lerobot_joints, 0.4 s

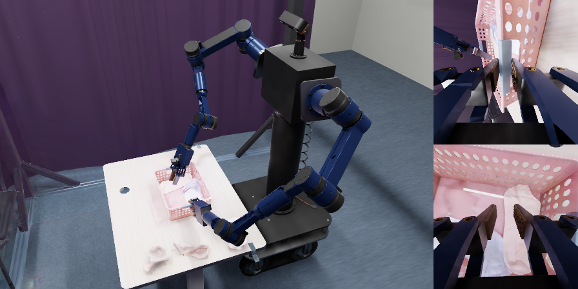R joints -20 84 -70 -137 -53 -97, 533 -42 66, 46 16 -87, 24 -97 -5, 27. L joints 42 59 -50 -8 -51 45, 499 157 76, 9 -89 -44, -1 44 -90, 17. Camera 774 1242 1159, -28 -78 -56, -94 34 0
{"right_j1.pos": -20.3, "right_j2.pos": 83.7, "right_j3.pos": -70.0, "right_j4.pos": -136.7, "right_j5.pos": -52.9, "right_j6.pos": -97.0, "right_grip.pos": 36, "left_j1.pos": 42.1, "left_j2.pos": 59.3, "left_j3.pos": -49.7, "left_j4.pos": -7.8, "left_j5.pos": -50.8, "left_j6.pos": 44.8, "left_grip.pos": 22}

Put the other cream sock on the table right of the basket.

{"right_j1.pos": -24.5, "right_j2.pos": 87.3, "right_j3.pos": -64.0, "right_j4.pos": -139.6, "right_j5.pos": -50.2, "right_j6.pos": -97.9, "right_grip.pos": 37, "left_j1.pos": 42.1, "left_j2.pos": 59.3, "left_j3.pos": -49.7, "left_j4.pos": -7.8, "left_j5.pos": -50.8, "left_j6.pos": 44.8, "left_grip.pos": 16}
